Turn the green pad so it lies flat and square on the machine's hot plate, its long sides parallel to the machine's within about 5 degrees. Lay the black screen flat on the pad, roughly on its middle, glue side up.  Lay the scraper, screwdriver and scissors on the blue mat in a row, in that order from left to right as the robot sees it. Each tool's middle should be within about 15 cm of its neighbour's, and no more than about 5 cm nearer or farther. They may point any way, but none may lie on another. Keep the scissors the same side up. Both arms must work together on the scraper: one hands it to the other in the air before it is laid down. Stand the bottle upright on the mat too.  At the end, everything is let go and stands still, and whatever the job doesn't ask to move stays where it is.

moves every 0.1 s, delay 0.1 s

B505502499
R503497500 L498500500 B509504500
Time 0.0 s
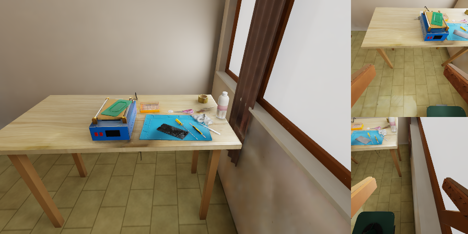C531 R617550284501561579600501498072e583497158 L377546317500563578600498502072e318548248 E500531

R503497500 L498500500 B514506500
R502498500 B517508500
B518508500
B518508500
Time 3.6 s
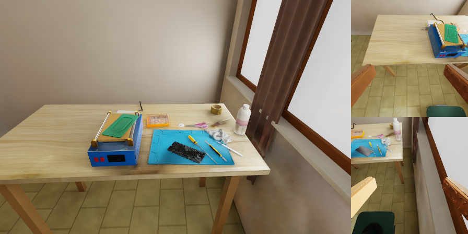C531 R616551287500561579600501499072e582498160 L375547319500563578600498502072e317549249 E500531

B518509500
B518509500
B518508500
B518508500
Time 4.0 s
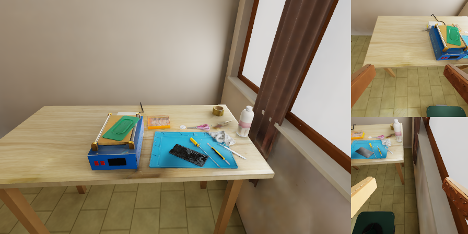C531 R616549286500561579600501499072e582496159 L375544318500563578600498502072e317547248 E500531

B518508500
B517509500
B517509500
B517509500
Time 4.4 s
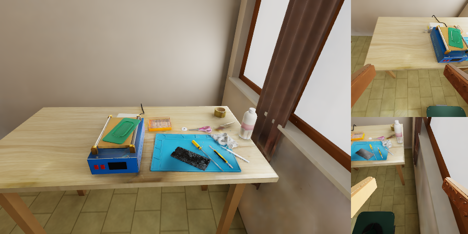C531 R614551284501561579600501498072e579498157 L374547318500563578600498501072e315549249 E500531

B518508500
B518508500
B518508500
B518509500
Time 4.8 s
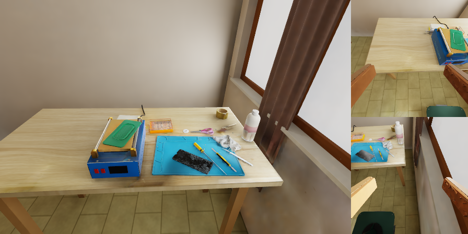C531 R615552287500561579600501500072e582499160 L374548317499563578600498503072e316550247 E500531

B518509500
B518509500
B518509500
B518508500
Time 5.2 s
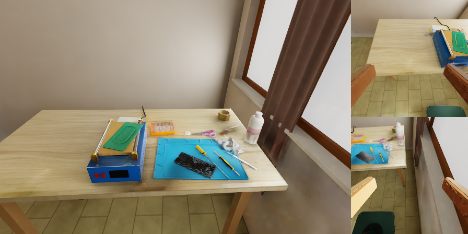C531 R616553282501561579600501498072e582500155 L375549315500563578600498502072e317551245 E500531

B517508500
B517508500
B517509500
B518509500
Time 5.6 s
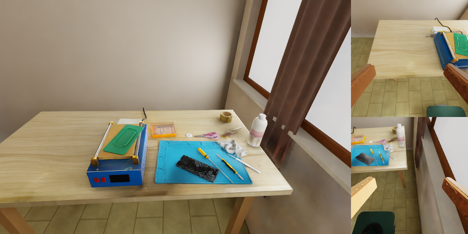C531 R613547286501561579600501498072e579494159 L372543319500563578600498502072e314545249 E500531

B518509500
B518509500
B518508500
B518508500
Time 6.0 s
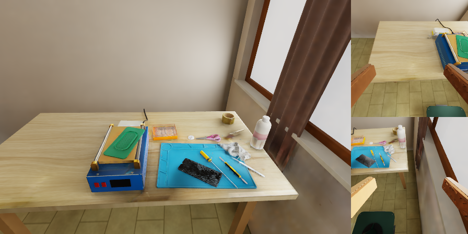C531 R616551286500561579600501499072e582498159 L375546317500563578600498502072e317549248 E500531

B518508500
B517509500
B517509500
B517509500
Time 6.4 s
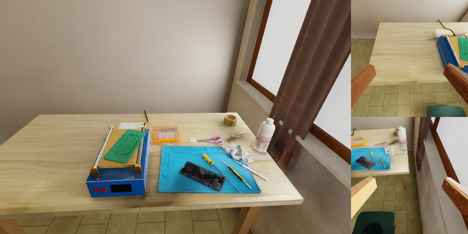C531 R614551282501561579600501498072e579498156 L374547316500563578600498502072e315549246 E500531

B518508500
B518508500
B518508500
B518509500
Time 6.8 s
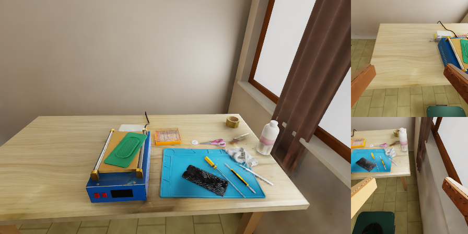C530 R615551289501561579600501498072e580498162 L374546322500563578600498502072e316549252 E500531

B518509500
B518509500
B518509500
B517508500
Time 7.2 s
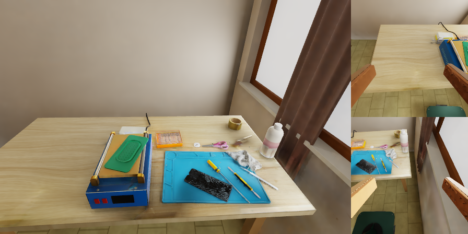C531 R615550285501561579600501498072e580497159 L375546319501563578600498501072e316548250 E500531

B517508500
B517508500
B518509500
B518509500
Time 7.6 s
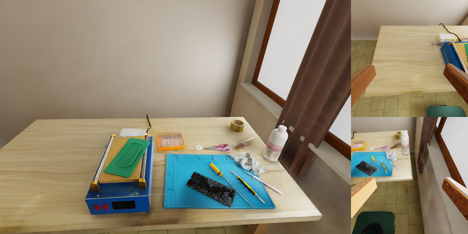C531 R615551287500561579600501500072e582498160 L374546317499563578600498503072e316549246 E500531

B518509500
B518509500
B518508500
B518508500
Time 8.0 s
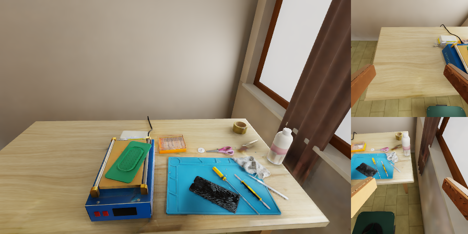C531 R621549285500561579600501499072e588496158 L381545316499563578600498503072e323547245 E500531

B518508500
B517509500
B517509500
B517509500
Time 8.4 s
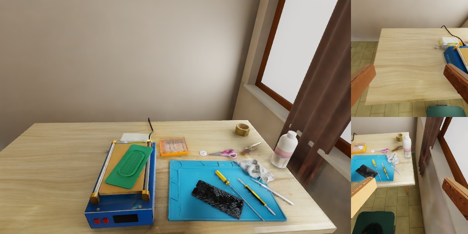C531 R614548286500561579600501499072e581495159 L373544317499563578600498503072e315546247 E500531

B518508500
B518508500
B518508500
B518509500
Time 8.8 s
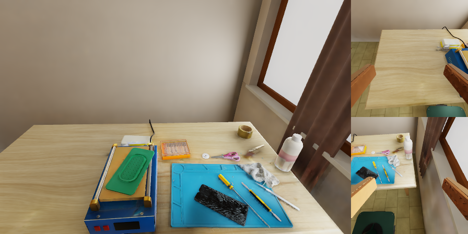C531 R616550285500561579600501499072e583497158 L375545315499563578600498503072e318548245 E500531

B518509500
B518509500
B518509500
B517508500
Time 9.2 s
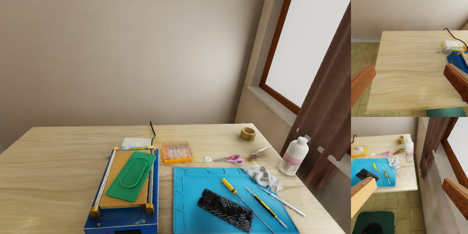C531 R615548284501561579600501498072e580495158 L375544319501563578600498501072e316546250 E500531

B517508500
B517508500
B518509500
B518509500
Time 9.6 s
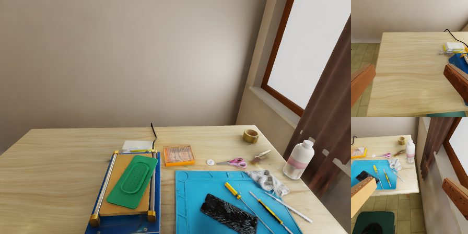C531 R618552285501561579600501498072e583499158 L378548319500563578600498502072e319550249 E500531

B518509500
B518509500
B518508500
B518508500
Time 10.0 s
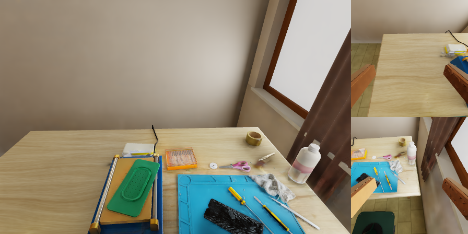C531 R619551280501561579600501498072e584498154 L378546314500563578600498502072e319549244 E500531

B518508500
B517509500
B517509500
B517509500
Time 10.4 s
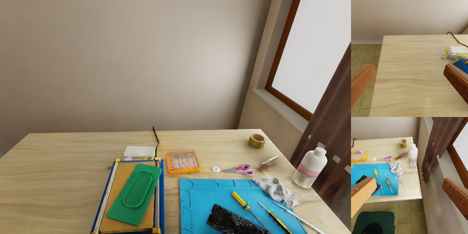C531 R613546285500561579600501499072e580493158 L372541316499563578600498503072e315544245 E500531

B518508500
B513506500
B509504500
B505503500
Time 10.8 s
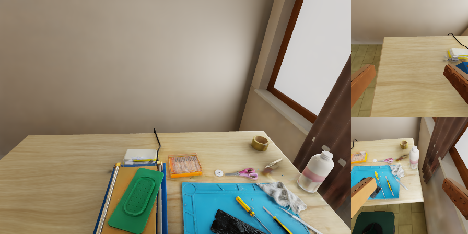C530 R615550287501561579600501498072e581497160 L374546320500563578600498502072e316548250 E500531

hold
hold
hold
hold
E444648
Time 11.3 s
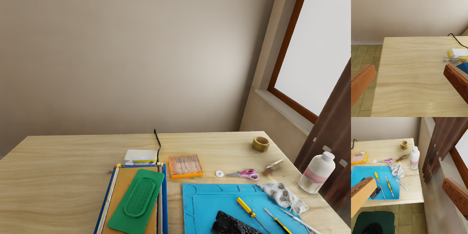C531 R616550286500561579600501499072e583497159 L375545316499563578600498503072e317548246 E499534

E444648
E481601
E499530
hold
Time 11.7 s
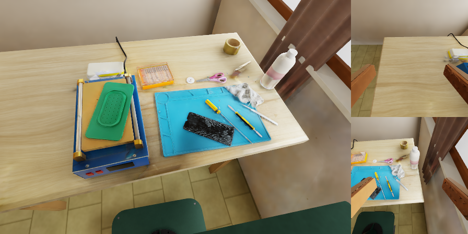C559 R603541305486561578599501516072e592488174 L360537295486563576598498520072e315539216 E489560

hold
hold
R491509501498494498494 L512504502497505502500
R484518501496488495494 L524508504494510504500
R480522501495485494490 L538512508491516506500
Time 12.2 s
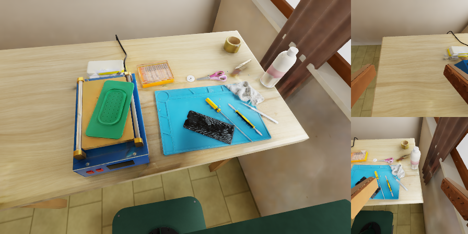C559 R600544306483563576597498524068e596486177 L365538295490566575599501513072e316536220 E489560

R478523502494484494492 L548516510488521508500
R477524502494484494490 L553519511487523508500
R477525501494484494492 L557520512486524509500
R477525501494483494489 L557520512485524509500
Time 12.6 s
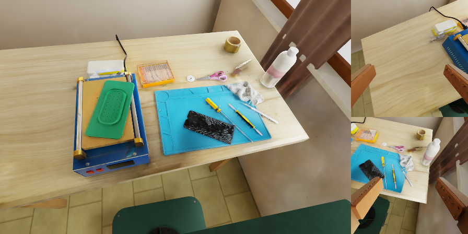C559 R592553306474570566589492545056e607479185 L385545299503577564597512481072e321529232 E489560

R478525501494483494491 L557520511486524509500
R478525501493484494489 L557520511486524509500
R478525501493484494491 L557520511485524509500
R478525501494484494489 L557520511486524509500
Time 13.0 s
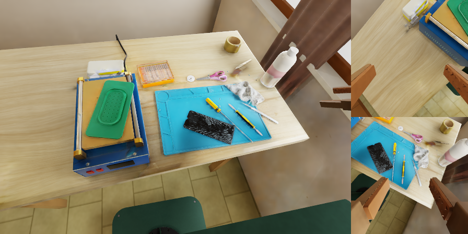C559 R582564307466579551574489567042e617470203 L410553304511590543581517444072e335520253 E489560

R478525501494484494492 L557520511486525509500
R478525500494484493490 L557521511485525509500
R478525500494484493491 L557521511486524509500
R479525501494483494489 L557521510486523509500
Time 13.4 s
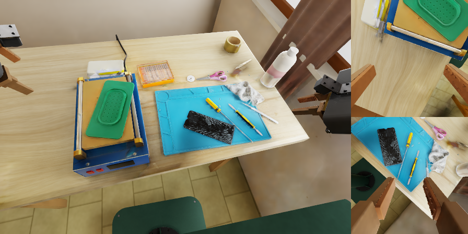C559 R571576307464587533551489585027e620463229 L438563309509598515547509412072e362515275 E489560

R479525501493484494491 L557521510486522509500
R479525501493484493489 L550525508492514506500
R479525501494484493492 L543529506496507503500
R479525500494484493492 L529524503498503501500
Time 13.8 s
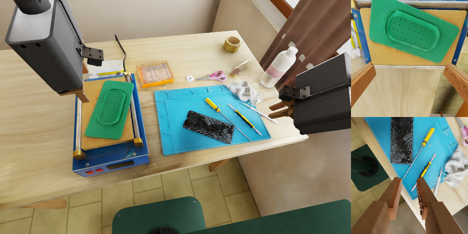C559 R563585309466592518530493595015e615461250 L457572312501600501526500403072e385516286 E489560

R479525500494483493494 L518517501
R482522501495486494491 L508512501
R484519501496488495493 L502510500
R491510501498493497500 L500505500
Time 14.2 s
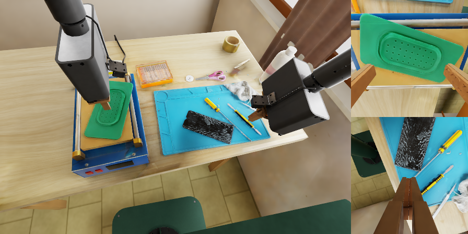C559 R555595309472596504507498600000e603463267 L464579313501600500524500403072e392519288 E489560

R498503500
hold
hold
hold
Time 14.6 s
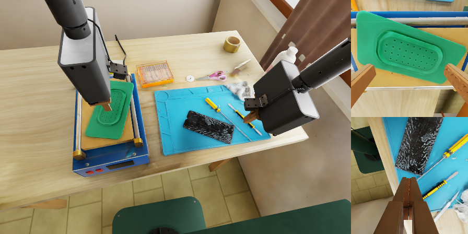C559 R554597309474597501503500600000e600464271 L464580313501600500524500403072e394520289 E489560

L510502502
L520504505
L532506508
L541507511
L537509509499499501500
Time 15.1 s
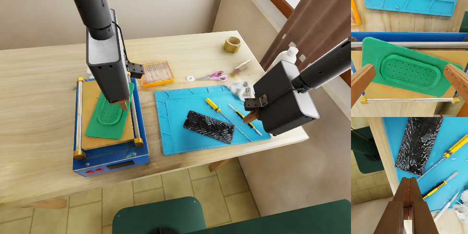C559 R554597309474597501503500600000e600464271 L474582316501600500525500403072e402521289 E489560

L531510506
L517514503
L504517500
L499514500
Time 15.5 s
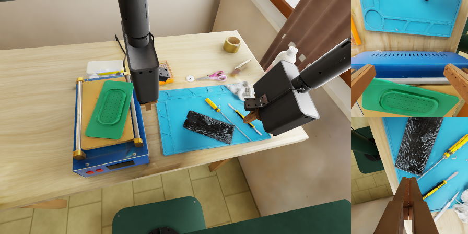C559 R554597309474597501503500600000e600464271 L485587318500600499526499403072e414524289 E489560

L497510500
L494505500
L492502501
L495501501
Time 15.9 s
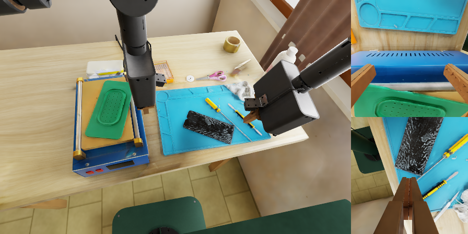C559 R554597309474597501503500600000e600464271 L483591318500600499525499403072e412526290 E489560

hold
hold
hold
L496500502
L491500503
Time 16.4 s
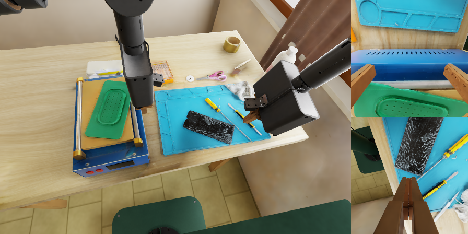C559 R554597309474597501503500600000e600464271 L482591318500600499525499403072e411526291 E489560

L488500503
L486501502
L486500502
L486500502
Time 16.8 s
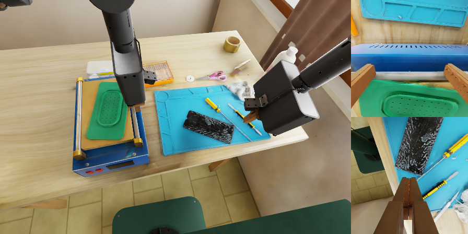C559 R554597309474597501503500600000e600464271 L476591320501600499526499403072e405526291 E489560

L486500502
L486500502
L486500502
L487500502
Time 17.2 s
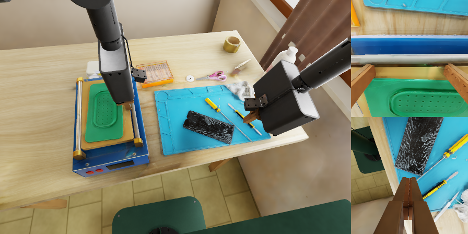C559 R554597309474597501503500600000e600464271 L471591321501600499525499403072e401527291 E489560

L492500502
L498500501
hold
hold
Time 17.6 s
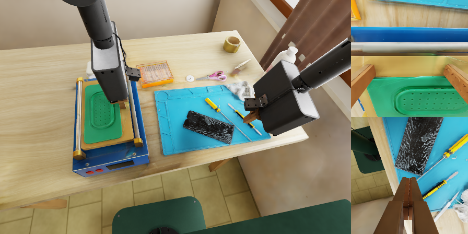C559 R554597309474597501503500600000e600464271 L469591321501600499526499403072e398527291 E489560

L502493499
L504485499
L510479501503495498493
L516475503505489496493
R500501499498493502500 L528483505509480492478
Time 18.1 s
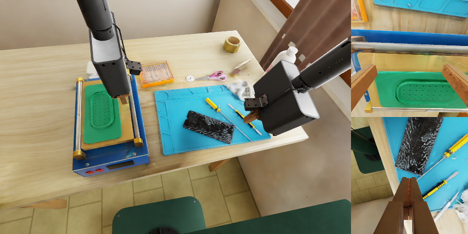C559 R554597309474597501503500600000e600465272 L471585322502600501532501405068e400523290 E489560

R500503497497487503500 L540492507512471489480
R500505496495480505500 L541495506512470489470
R501506495494472507500 L541495507513471490478
R501507495493470508500 L539499506512473491471
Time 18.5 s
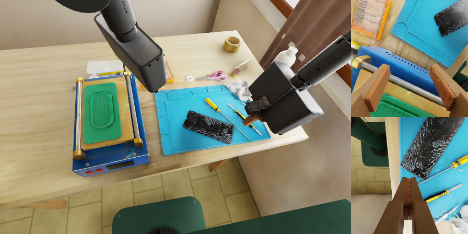C559 R554598307470595488476504597000e606468279 L488580324513597522570506429036e405518288 E489560

R501507494492469507500 L538503506512475491480
R501508494493468507500 L533515505509481493484
R501508495493468508500 L528526503506486496491
R502508495493468507500 L523539502504491497492
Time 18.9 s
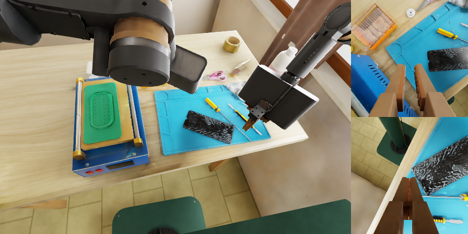C559 R555601304473587460426508567000e610479296 L505586327513589543592505462005e419517286 E489560

R502508494493468507500 L519550502502496499500
R500516496494477505500 L514552501
R499524498497485503500 L513550500
R500524498498492502500 L509537500
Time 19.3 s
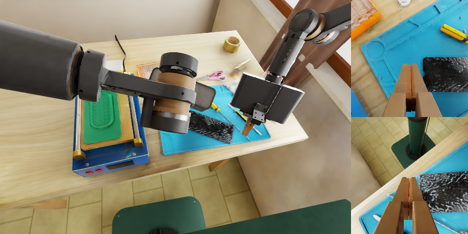C559 R555606302482582446408505538000e607488306 L511604328512588546594505466000e427524287 E489560

R500521499 L505525499
R500515499 L503516500
R500510499e506510507 L501512499
R500505500e507506504 L500505500
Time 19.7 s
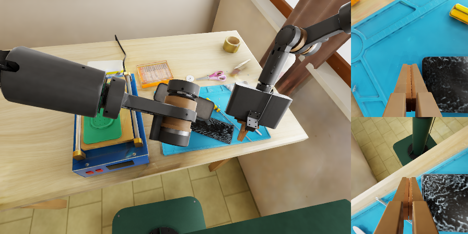C559 R555614301485581444406505533000e605494312 L513614329512588545594505466000e431530287 E489560

hold
hold
hold
R499503501501501500500 L502505499
R497507503 L503510499
